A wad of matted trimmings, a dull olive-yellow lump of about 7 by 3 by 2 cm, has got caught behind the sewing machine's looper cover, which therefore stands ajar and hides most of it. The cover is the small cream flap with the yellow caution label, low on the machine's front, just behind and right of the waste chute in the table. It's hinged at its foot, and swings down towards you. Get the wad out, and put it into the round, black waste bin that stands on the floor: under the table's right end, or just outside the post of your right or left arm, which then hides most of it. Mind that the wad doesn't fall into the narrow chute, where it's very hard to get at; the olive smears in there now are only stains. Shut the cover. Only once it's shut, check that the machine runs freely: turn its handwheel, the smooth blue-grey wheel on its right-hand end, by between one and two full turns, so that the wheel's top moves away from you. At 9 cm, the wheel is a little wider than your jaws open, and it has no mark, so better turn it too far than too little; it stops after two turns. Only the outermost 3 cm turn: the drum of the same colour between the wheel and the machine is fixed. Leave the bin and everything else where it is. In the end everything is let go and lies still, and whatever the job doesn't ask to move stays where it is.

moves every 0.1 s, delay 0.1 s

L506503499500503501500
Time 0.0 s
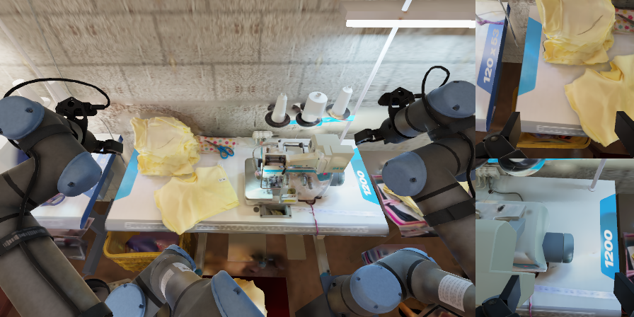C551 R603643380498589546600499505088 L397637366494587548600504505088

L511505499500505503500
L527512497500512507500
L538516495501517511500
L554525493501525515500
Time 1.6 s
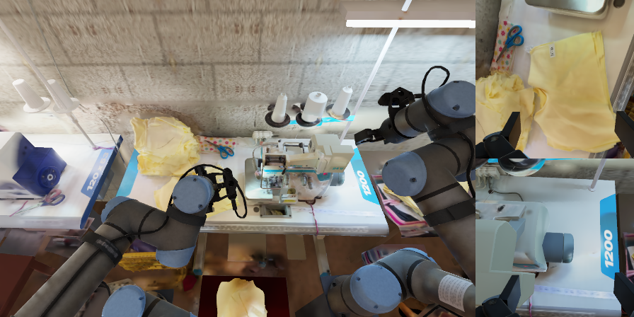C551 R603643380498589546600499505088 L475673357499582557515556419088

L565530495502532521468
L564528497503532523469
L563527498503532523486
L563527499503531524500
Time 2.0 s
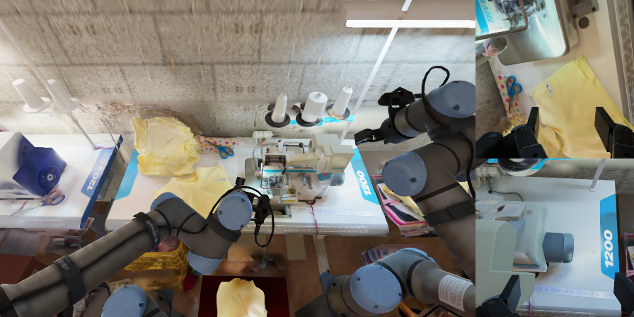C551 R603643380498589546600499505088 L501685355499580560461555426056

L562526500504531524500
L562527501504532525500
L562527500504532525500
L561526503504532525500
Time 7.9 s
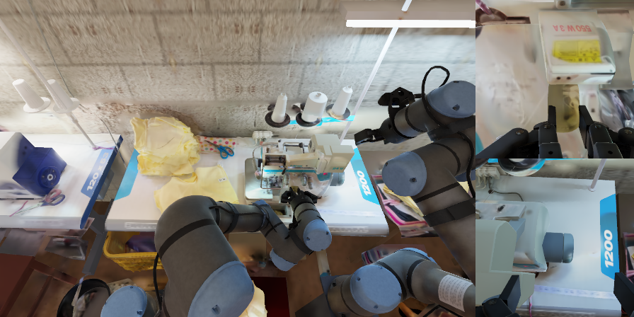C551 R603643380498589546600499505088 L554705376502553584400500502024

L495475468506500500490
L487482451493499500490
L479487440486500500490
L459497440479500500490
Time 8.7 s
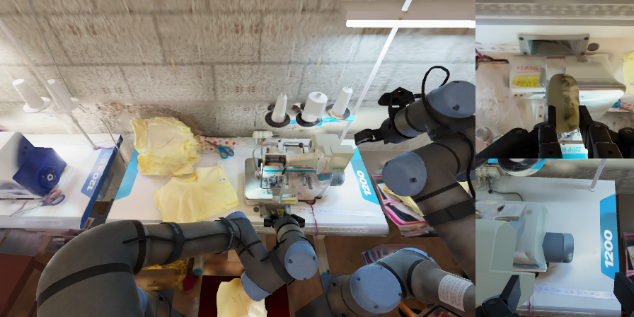C551 R603643380498589546600499505088 L527700346501572569400500501023

L409511494486499500490
L408511494486498500490
L408511494486498500490
L409511493486498500490
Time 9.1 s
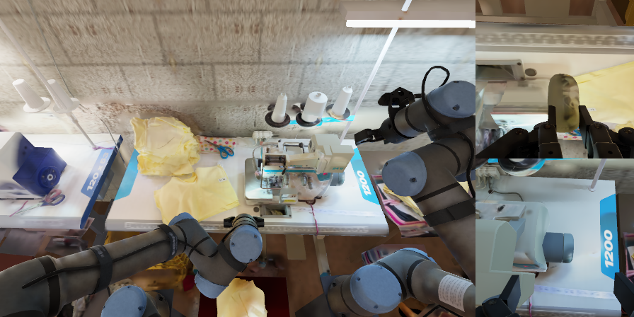C551 R603643380498589546600499505088 L494704344500584555400500499023

L409512493486499500490
L409512494486498499490
L409512494486498499490
R500499494499498499500 L409511494487498500490
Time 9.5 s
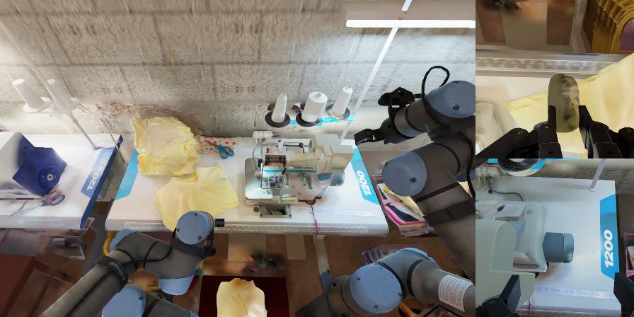C551 R603643380498589546600499505088 L465708341499591541400500498023

R500499487497495498500 L410511493487499500490
R499497469493488495500 L410511493487499500490
R498495456491484493500 L409512493486498500490
R496496442488477490500 L409511494486498500490
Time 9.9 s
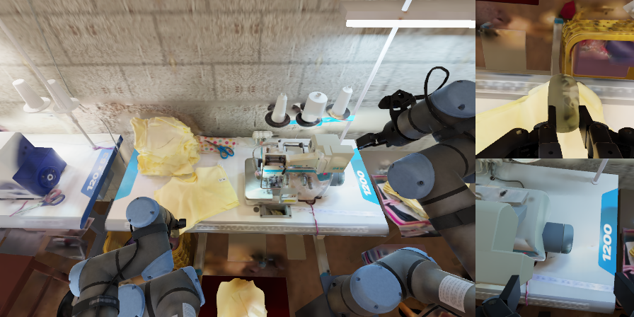C551 R603642371498592539598495517088 L428712339499597523400500496023

R495500438487473489500 L409512493486498500490
R490512447489468487460 L410513491487499500490
R486522460493466488460 L410515489489499500479
R480537480497463488460 L412518485491499500479
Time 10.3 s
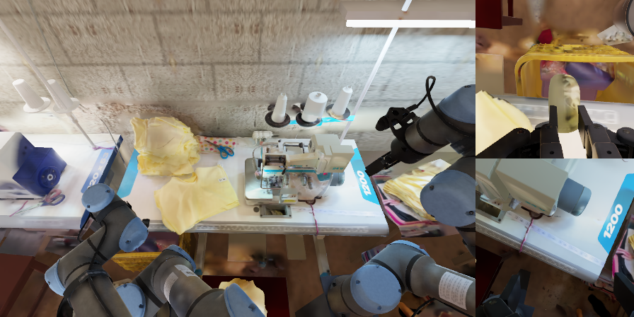C551 R600645352501597526584486552071 L396717336499600507400499494021

R477545490498461488460 L413520482492499500479
R474551497500460488460 L416523478495499500490
R473551498500460489460 L416525476496499500490
R473551498500460489465 L418529472
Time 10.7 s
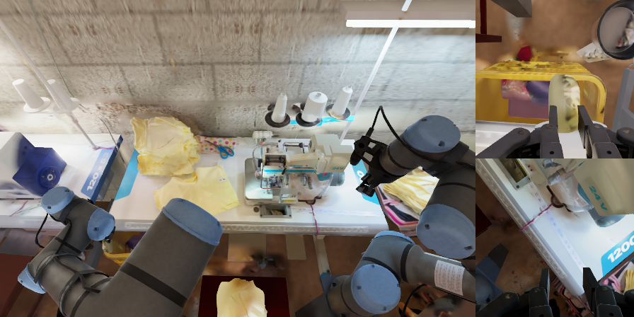C551 R592660349502597525552478583027 L369724330499600499400499493021

R473552499500460489481 L418530471
R473551499500460488493 L420531468
R473551500500460488500 L419531469501500499490
R472549502501461487500 L420532468
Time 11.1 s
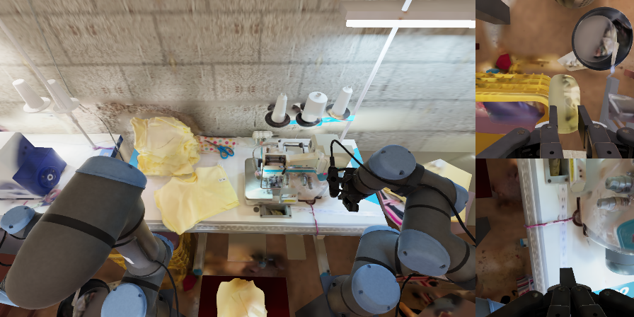C551 R583679349503596526502474596000 L340735319499600498400499493021

R471549504503461486500 L419532469
R469546507505462484500 L420532469
R468545509506462483500 L419531469
R466542513507464482500 L421532469
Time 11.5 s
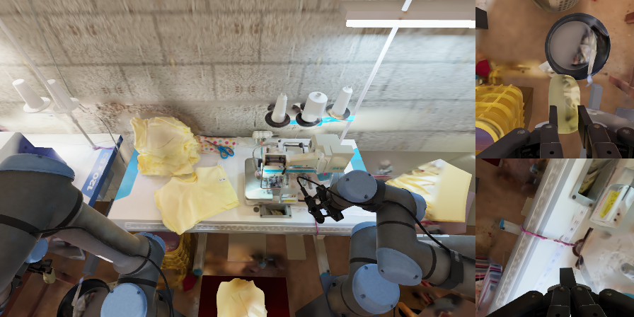C551 R570698351507594534447475581000 L307748307500600499400500493021

R466541515509464481500 L422533469501499500490
R465540518510465480500 L439543475
R464539518511465480500 L455552480
R466537518510467481500 L482558490
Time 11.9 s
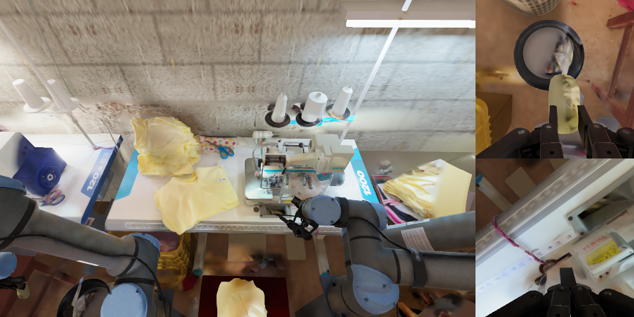C551 R559711356511588547416483551000 L285760299500600500400500493021

R467535516510468482500 L494556495
R477526512507476487500 L504542499
R483518508505484491500 L504530500
R493508504502493496500 L503513499
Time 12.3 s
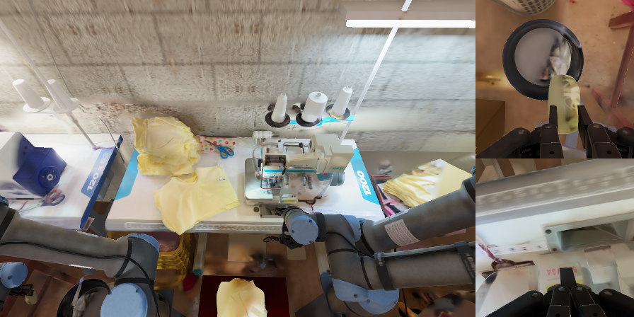C551 R549722361508580560401498517000 L282778297500600500400500493021

R497504501501497498500 L502506499
hold
hold
hold
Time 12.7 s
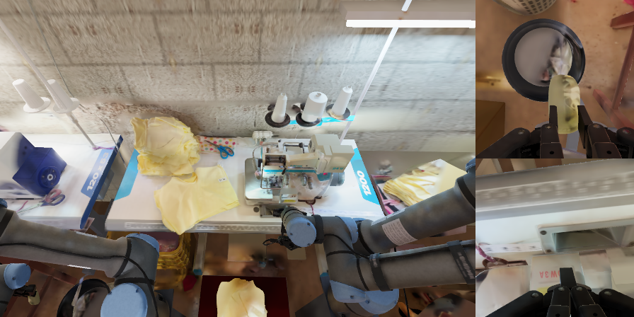C551 R547723362508579561401500513000 L283780297500600500400500493021

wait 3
R502504504 L501506500
R504507508 L502512500
R507513514 L505531500
R509515517 L508544499
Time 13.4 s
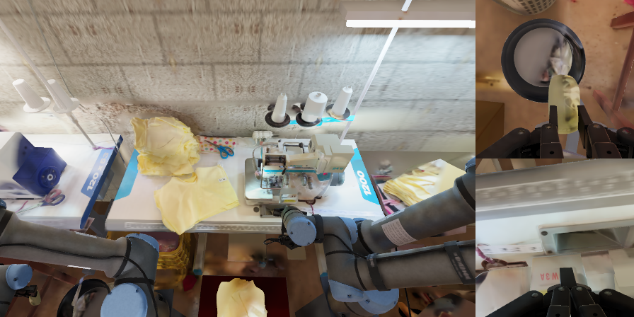C551 R548725364507579561401500513000 L283783297500600500400500492021

R509515520 L512564499
R508513520 L514574498
R505507519 L515582499499501499490
R503503517 L514581498
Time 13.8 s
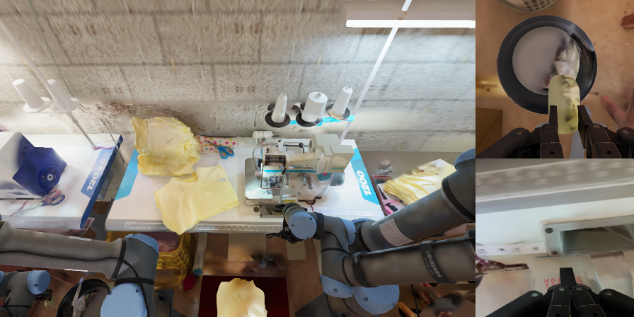C551 R551730370508579561401500513000 L287805296500600500400500492021

R500496512 L512578499
R499494508 L512576499
R499492505 L508571499
R500491505 L507567499
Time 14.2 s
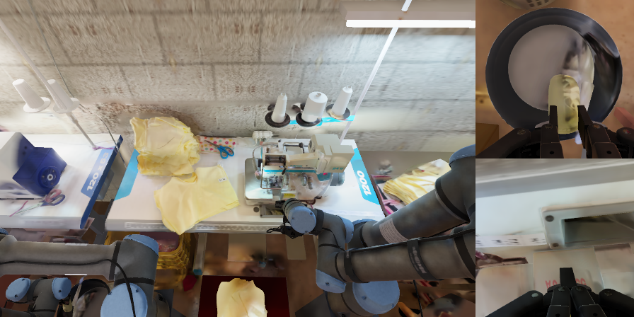C551 R551729374508579561401500513000 L291832296500600499400500493021

R500491503 L504562499
R500492502 L503560499
R499492498 L502555499
R499491495 L501552500
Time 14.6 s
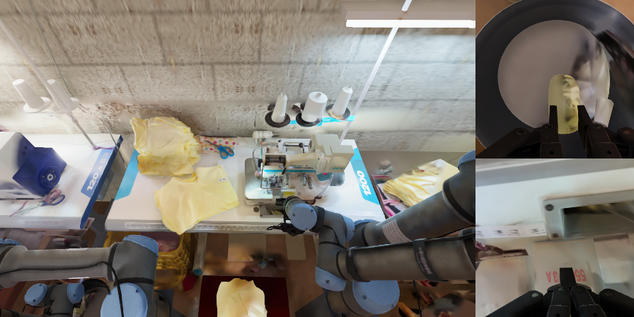C551 R552727375508579561401500513000 L292855296500600499400500493021

R503484484 L501538500
R507479475 L501528500
R522478469494497500500 L502512500
R536481469487494500500 L502507500
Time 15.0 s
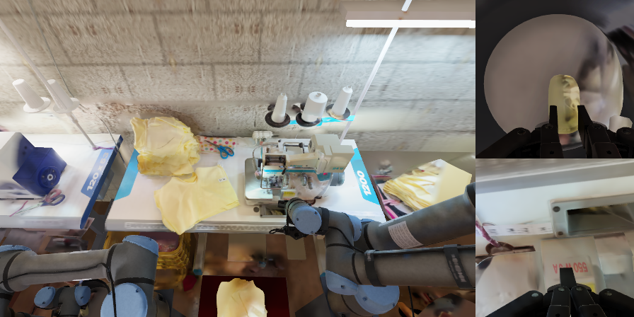C551 R554720368508580560401501512000 L292868296500600499400500493021

R556488475477488499500 L501501500500500500539
R566492480472485499500 L500501500500500500539
R573497492478478496500 L501501500500500500539
R571497499487474496500 L501501500500500500528
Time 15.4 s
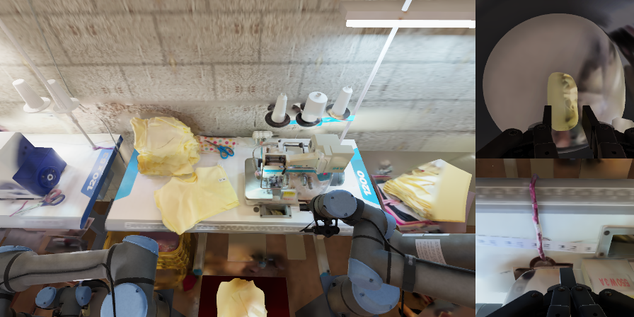C551 R574718360502593537400504497000 L292868296500600499400500493038

R567499510500468494500 L501495500500500500540
R544499509503478496500 L501495500500500500530
R540500511508477496500 L500489500500500500527
R525499507505485498500 L498493500500500500514
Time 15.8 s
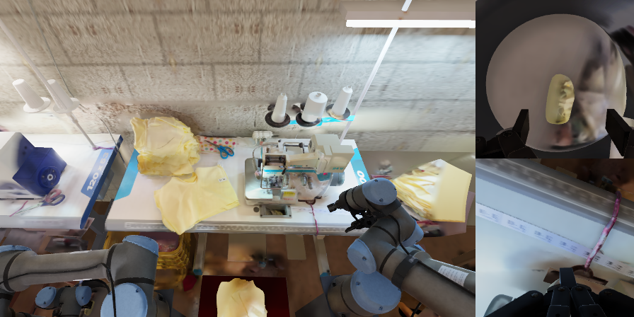C551 R594717363496594534407509465000 L293867296501600499400500493080

R540500512508477496500 L498476500
R524499510506485497500 L499481500
R539499515509477496500 L499467500
R524499510506485498500 L499481500
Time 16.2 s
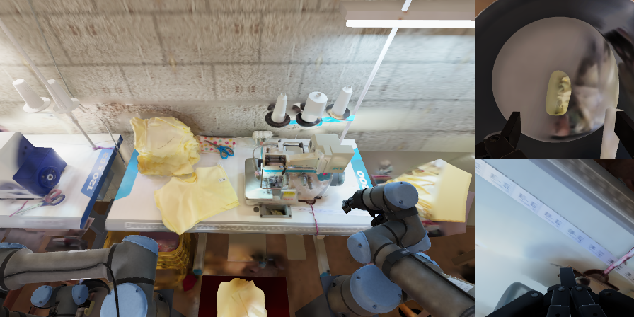C551 R606717366491591541418517445000 L293861296501600499400501493087

R535497520511476495500 L498460500
R532493528515472495500 L498450500
R536491541521465492500 L496430500
R528489546522466493500 L494429500
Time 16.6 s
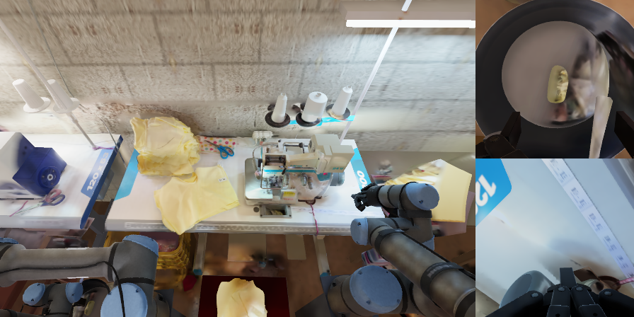C551 R618716374482585550440531426000 L293846296501600499400501493087

R515492545521471494500 L491428501
R509495541519475495500 L490427502
R495504532514483497500 L487426502
R488509527511488498500 L487425502
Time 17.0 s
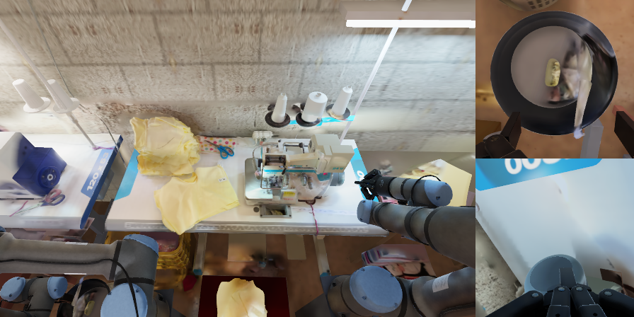C551 R623713391466571562474556421000 L289817296501600499400501493087

R484510518507493500500 L486425502
R487508514505495500500 L487425503
R493503507502498500500 L488434503501499501500
R497501504 L490443502
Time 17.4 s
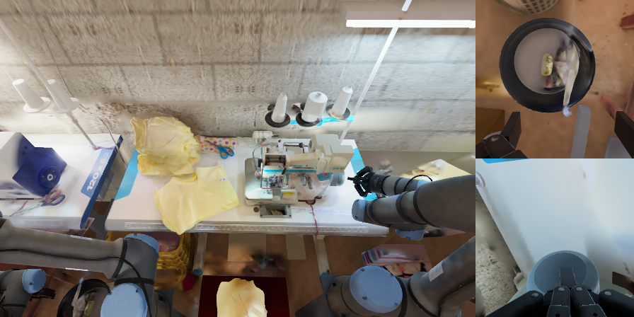C551 R618717396462567564479560423000 L285794296501600499400501493087

L493462501
L495474500
L497488500
L498494500
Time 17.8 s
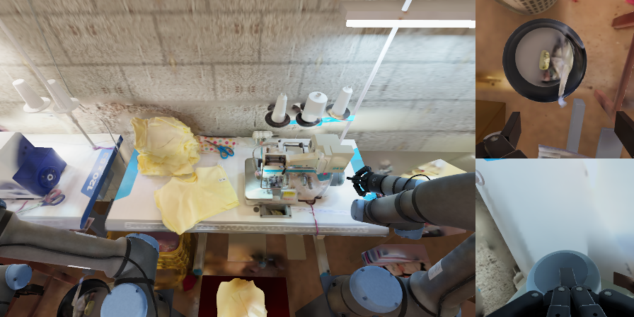C551 R618717396462567564479560423000 L283781297500600500400500492087

L499498501
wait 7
R497500500
R494499499
R494499499
R497499499
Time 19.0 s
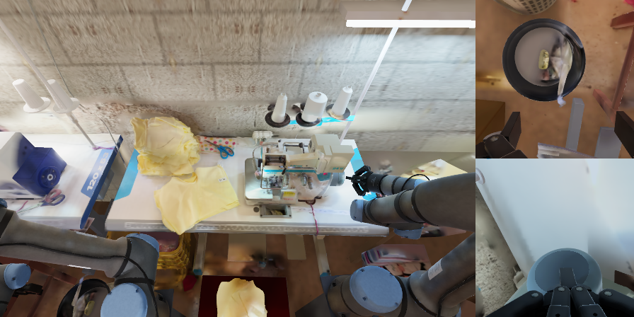C551 R616716396462567564479561423000 L283780297500600500400500492087

hold
R498500500
R498499501
R498497502
R499495504
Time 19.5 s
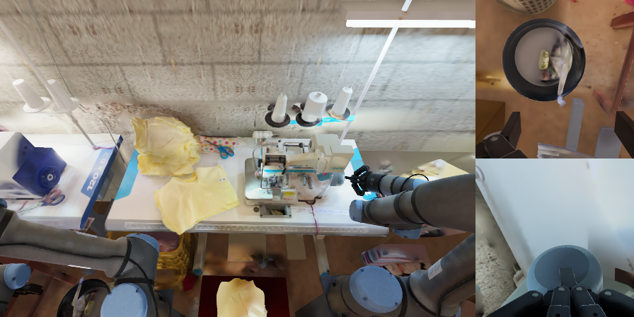C551 R616716397462567564479561423000 L283780297500600500400500492087

R499493506
R499493508
R498493509
R498495511
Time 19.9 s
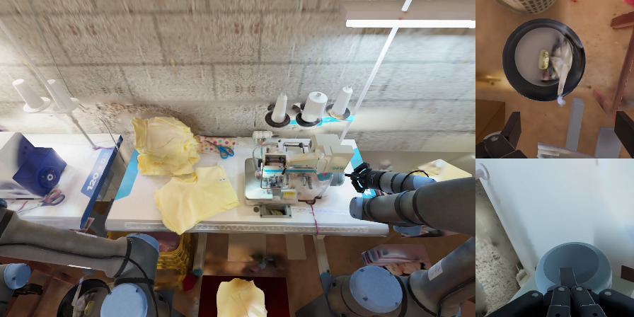C551 R616713399463567564479561423000 L283780297500600500400500492087

R498496511
R498497512
R498499511
R497500512
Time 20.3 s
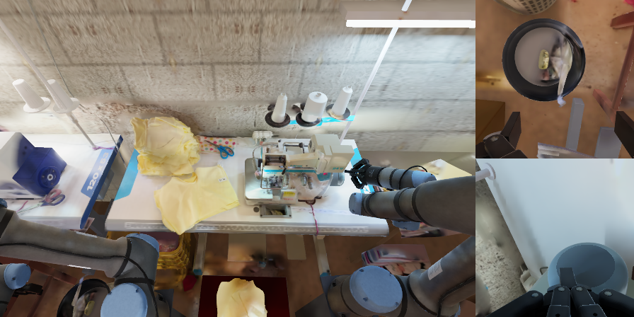C551 R616712403463567564479561423000 L283780297500600500400500492087

R497502511
R497504511
R497505511
R497507510
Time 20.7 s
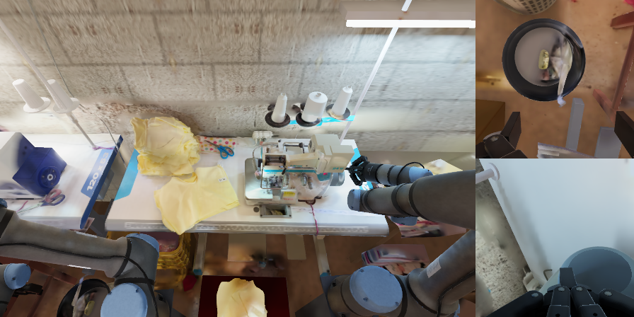C551 R616713407463567564479561424000 L283780297500600500400500492087

R497508509
R497509507
R497510506
R497511505
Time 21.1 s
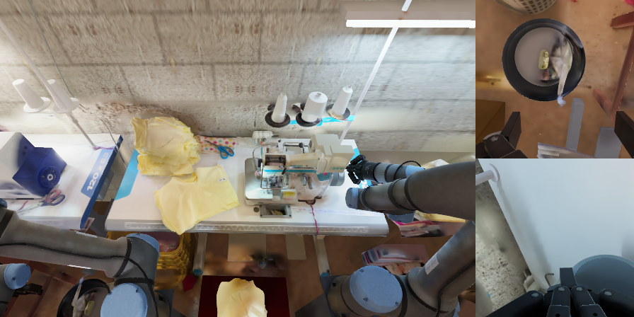C551 R616716411463567564479561424000 L283780297500600500400500492087

R497512504
R497513502
R497513500
R497513498
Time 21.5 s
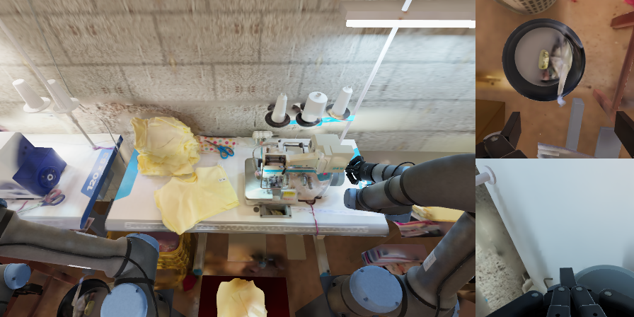C551 R616719412463567564479561424000 L283780297500600500400500492087

R497513496
R497513495
R497513493
R497511492
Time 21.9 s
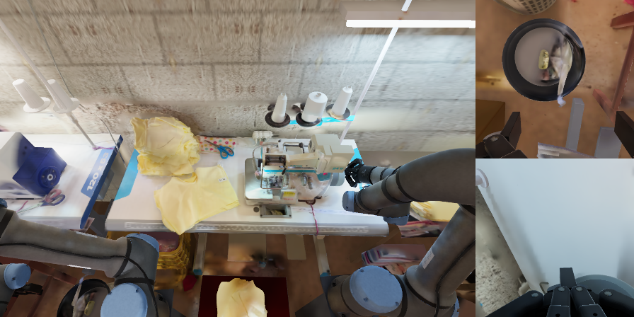C551 R616724411463567564479561424000 L283780297500600500400500492087

R497510491
R497509490
R497508489
R497506487
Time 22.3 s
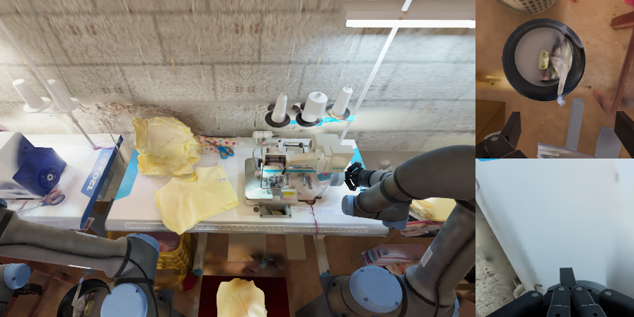C551 R616727408463567564479561424000 L283780297500600500400500492087

R497504487
R497503487
R497502488
R497501492
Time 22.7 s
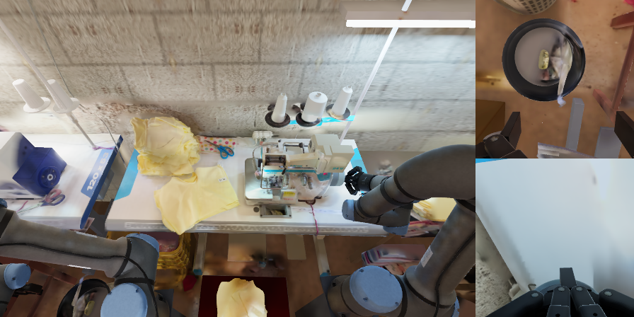C551 R616728404463567564479561424000 L283780297500600500400500492087

R497500492
R497499492
R497498491
R497498492
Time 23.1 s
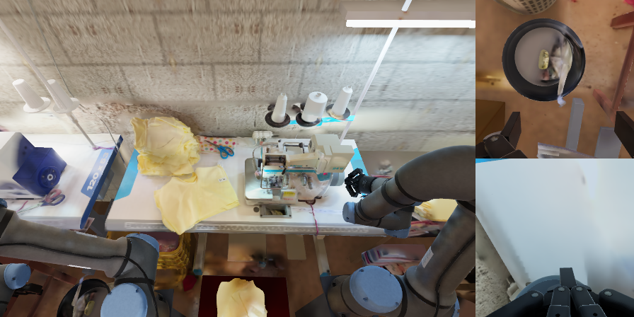C551 R616728402463567564479561424000 L283780297500600500400500492087

R497497493
R497497493
R498497494
R498495493
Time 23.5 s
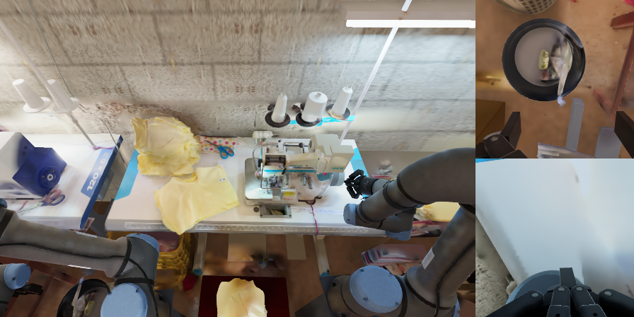C551 R616727399463567564479561424000 L283780297500600500400500492087

R497494491
R497491491
R497491492
R497494495
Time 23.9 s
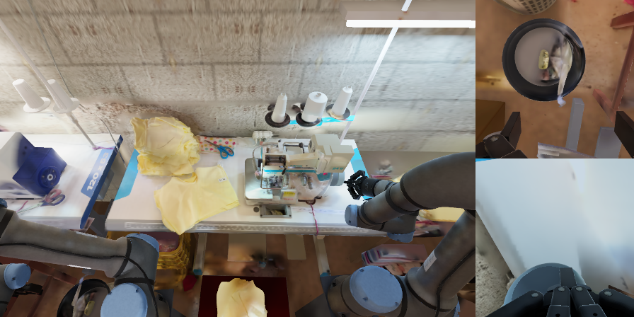C551 R616725397463567564479561424000 L283780297500600500400500492087

R497497497
R497500498
R498500498
R498500498
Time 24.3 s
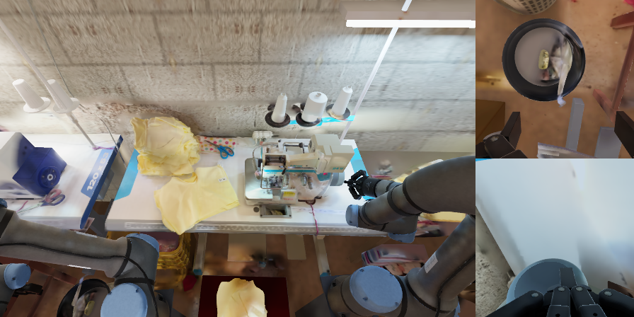C551 R616723396463567564479561424000 L283780297500600500400500492087

R498500499
R498501499
R497501499
R497500499
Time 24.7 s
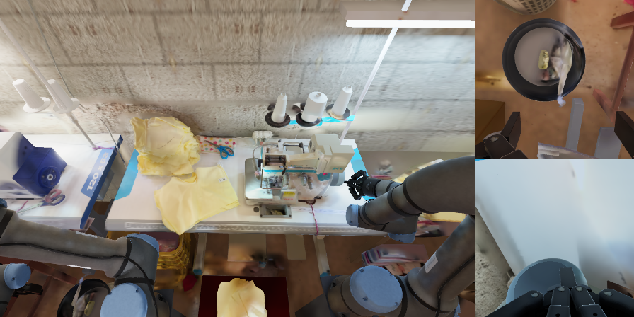C551 R616723396463567564479561424000 L283780297500600500400500492087

R497500499
R497500499
R497500499
R497500499
R497499498500499502500
R497497497
R497494496
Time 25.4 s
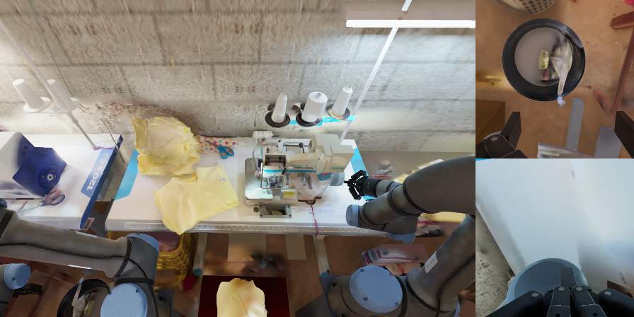C551 R616723396462567564478561424000 L283780297500600500400500492087

R497492496
R497490497
R497490498
R497490500
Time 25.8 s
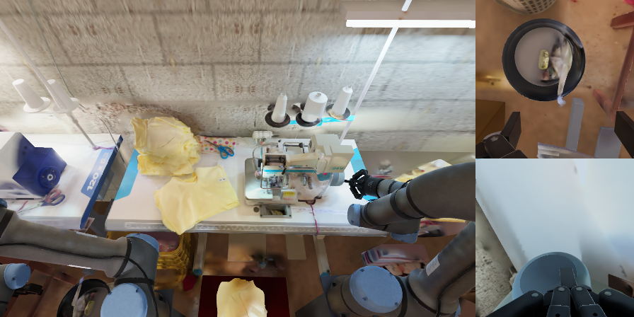C551 R615720395462567564478561424000 L283780297500600500400500492087

R498490501
R498490503
R498491503
R498491505
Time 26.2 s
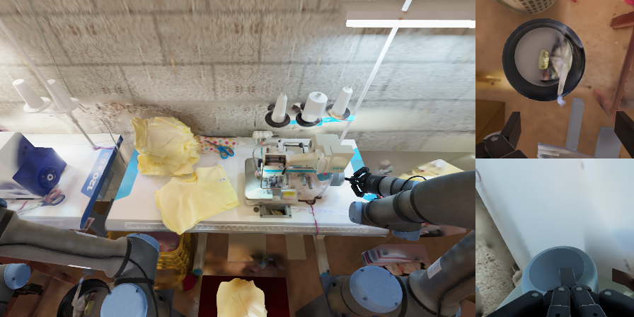C551 R616717396462567564478560423000 L283780297500600500400500492087

R497492506
R497492507
R497493507
R497494508
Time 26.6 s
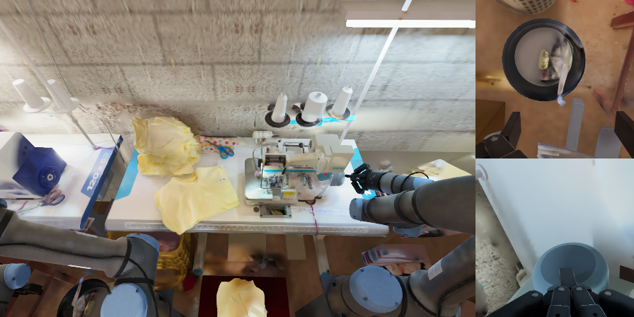C551 R616714398462567564478561424000 L283780297500600500400500492087

R497494509
R497496509
R497497509
R497498510
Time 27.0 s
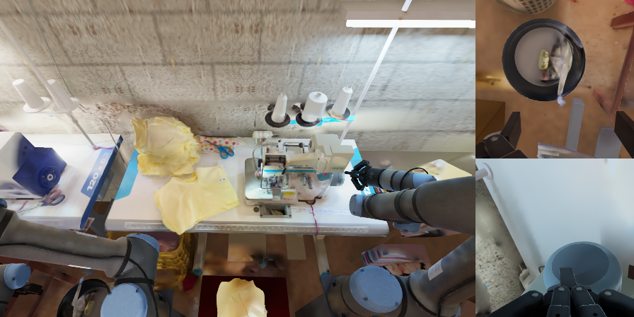C551 R616712401462567564478561424000 L283780297500600500400500492087

R497499510
R497501510
R497502510
R497503510
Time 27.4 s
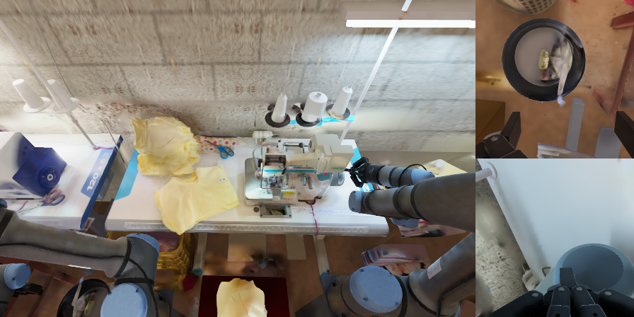C551 R616712405462567564478561424000 L283780297500600500400500492087

R497504509
R497505508
R497506508
R497507507
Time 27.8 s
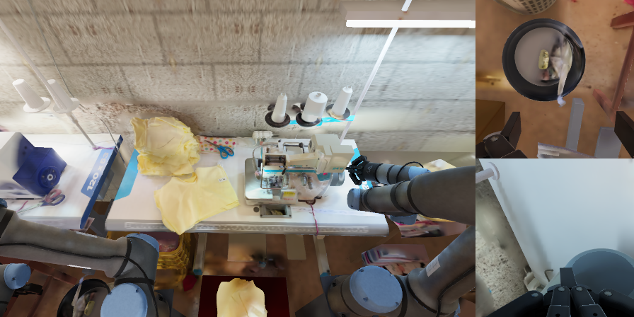C551 R616714408462567564478561424000 L283780297500600500400500492087

R497508506
R497509505
R497510504
R496511503
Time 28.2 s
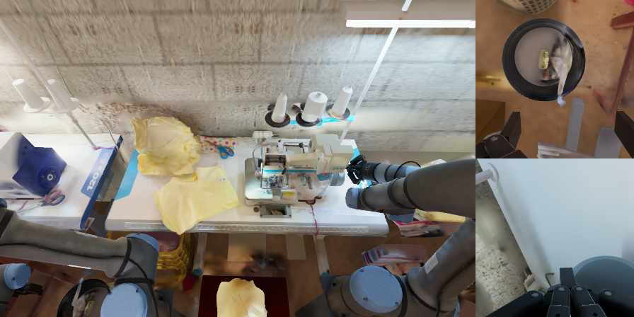C551 R616716411462567564478561424000 L283780297500600500400500492087

R496511502
R496511501
R496511499
R503508498
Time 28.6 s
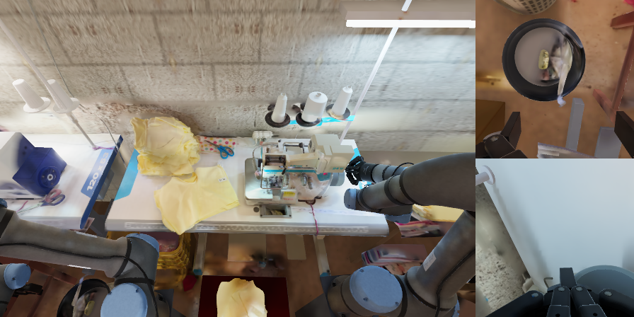C551 R616720412462567564478561424000 L283780297500600500400500492087

R509505498
R508502499
R509498500500499500540
R509495499500499500540
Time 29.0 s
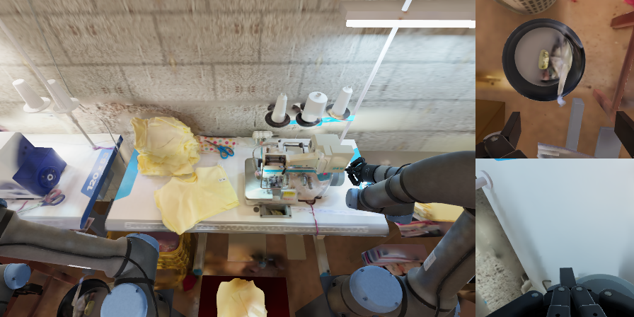C551 R618721411461567564478561423000 L283780297500600500400500492087

R514493499500499500540
R513492499500500500540
R514492500500500500540
R510494500501500500540
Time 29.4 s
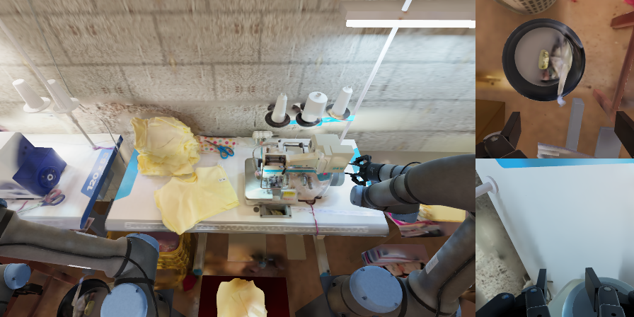C551 R623718411461567563479560423052 L283780297500600500400500492087

R516482500501500500536
R522470499500500500523
R522460499500500500510
R513463500
